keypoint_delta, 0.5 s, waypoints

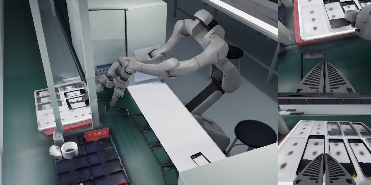R -402 1197 1666, -74 61 -28, -35 0 94, 3. L -200 1213 1604, -40 92 -6, -15 0 99, 2. Camera 1273, 0 56 83, 100 0 0

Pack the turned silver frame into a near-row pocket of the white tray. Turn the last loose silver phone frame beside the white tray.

R500516497499500504502500495 L495536498500500496499500505
